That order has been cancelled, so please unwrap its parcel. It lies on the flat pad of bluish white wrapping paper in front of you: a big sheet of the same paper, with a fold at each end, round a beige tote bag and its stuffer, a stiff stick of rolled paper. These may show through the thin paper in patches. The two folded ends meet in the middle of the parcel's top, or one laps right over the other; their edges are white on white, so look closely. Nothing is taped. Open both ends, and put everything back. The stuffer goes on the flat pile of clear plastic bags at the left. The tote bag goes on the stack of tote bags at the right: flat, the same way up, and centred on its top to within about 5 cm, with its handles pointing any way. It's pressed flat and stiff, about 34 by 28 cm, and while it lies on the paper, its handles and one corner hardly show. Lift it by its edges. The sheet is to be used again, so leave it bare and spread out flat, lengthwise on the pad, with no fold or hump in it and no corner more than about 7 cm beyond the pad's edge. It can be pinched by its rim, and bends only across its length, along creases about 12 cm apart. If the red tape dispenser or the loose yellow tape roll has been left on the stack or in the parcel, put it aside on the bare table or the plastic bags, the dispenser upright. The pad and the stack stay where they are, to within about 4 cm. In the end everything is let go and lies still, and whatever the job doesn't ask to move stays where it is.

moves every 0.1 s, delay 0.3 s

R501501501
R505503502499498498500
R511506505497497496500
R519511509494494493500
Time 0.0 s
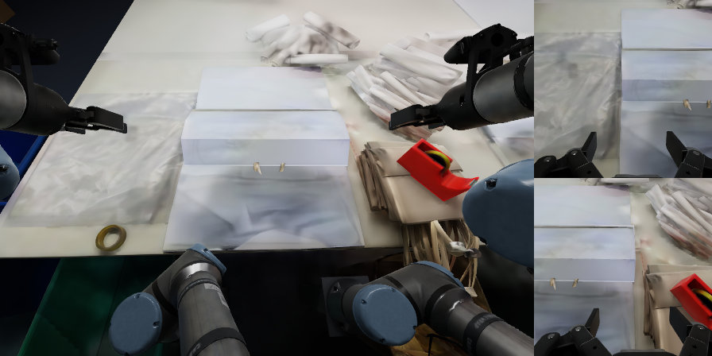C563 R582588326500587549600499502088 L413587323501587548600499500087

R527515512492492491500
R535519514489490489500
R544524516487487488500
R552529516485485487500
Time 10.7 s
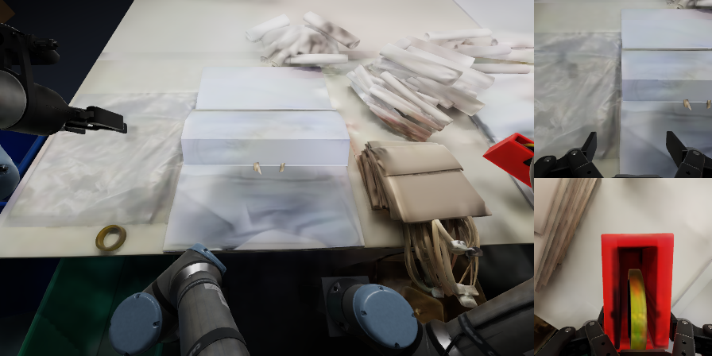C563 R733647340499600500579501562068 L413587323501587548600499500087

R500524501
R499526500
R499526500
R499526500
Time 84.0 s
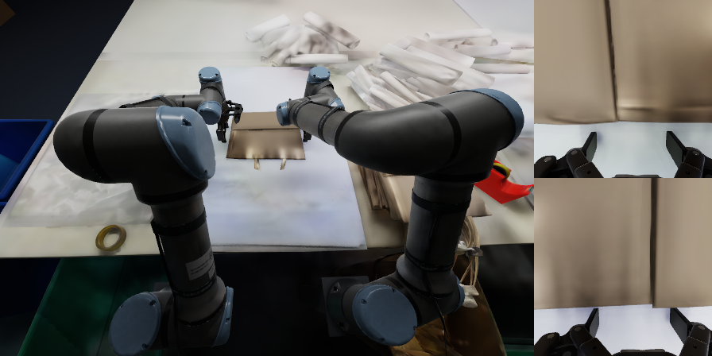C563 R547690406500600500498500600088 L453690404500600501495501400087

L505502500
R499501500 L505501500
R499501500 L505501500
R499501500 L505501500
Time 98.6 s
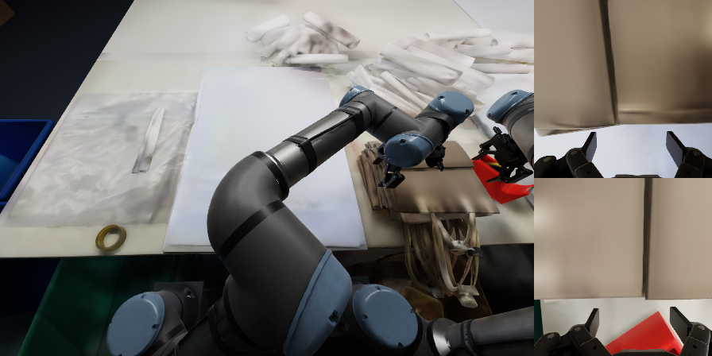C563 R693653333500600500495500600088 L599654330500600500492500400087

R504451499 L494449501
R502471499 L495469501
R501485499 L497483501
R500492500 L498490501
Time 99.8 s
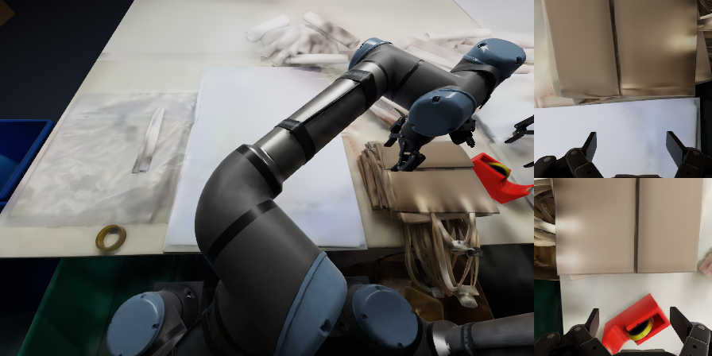C563 R696630333500600500495500600088 L596630331500600500492500400087

hold
hold
hold
hold
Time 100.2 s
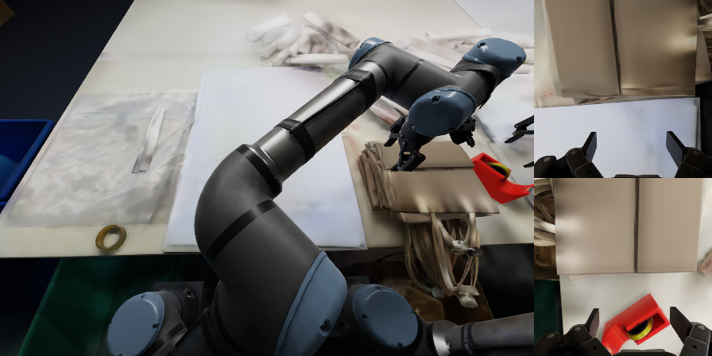C563 R696630333500600501495499600088 L596630331500600501492501400087

hold
hold
hold
hold
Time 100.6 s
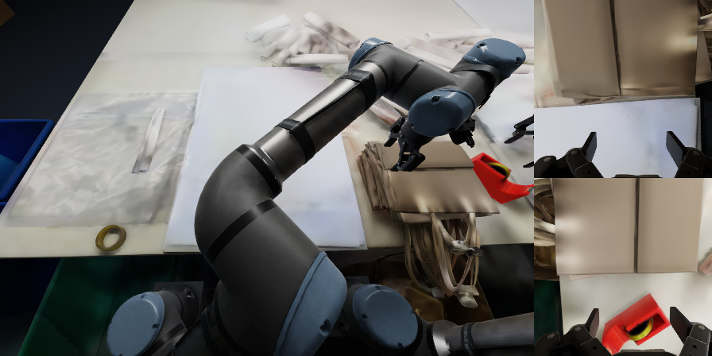C563 R696630333500600501495499600088 L596630331500600501492501400087

hold
hold
hold
hold
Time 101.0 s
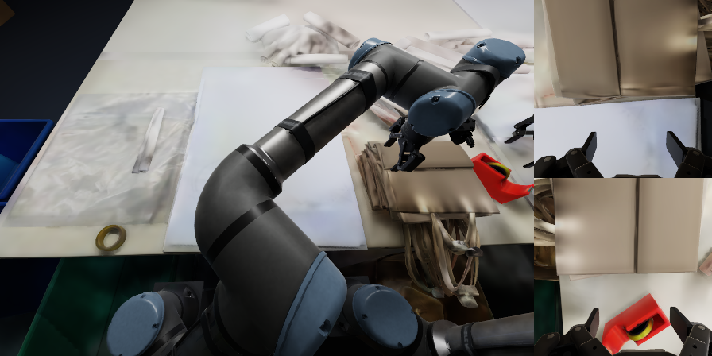C563 R696630333500600501495499600088 L596630331500600501492501400087

done
